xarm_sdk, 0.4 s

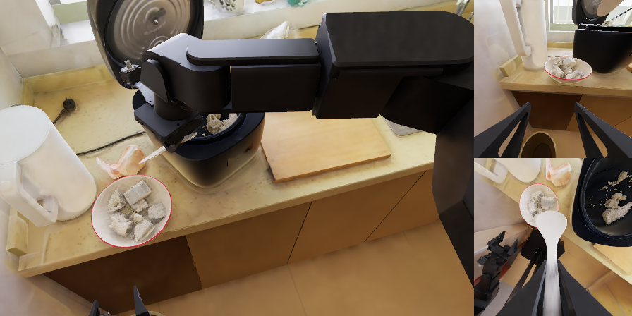R 472 82 309, 2 16 -99, 57 -81 -12, 16. L 307 253 89, 97 7 -24, 7 -100 0, 70. Camera 113 71 773, 54 -15 -83, -27 -96 0
right.set_servo_cartesian([471.9, 81.7, 308.6, -173.1, -6.1, 34.6])
right.set_gripper_position(138)
left.set_servo_cartesian([306.8, 252.6, 89.5, -179.3, -76.0, 3.3])
left.set_gripper_position(598)

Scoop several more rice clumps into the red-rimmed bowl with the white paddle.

right.set_servo_cartesian([524.1, 33.6, 327.1, -179.3, -8.4, 35.4])
right.set_gripper_position(0)
left.set_servo_cartesian([306.7, 252.7, 89.5, -179.4, -76.1, 3.4])
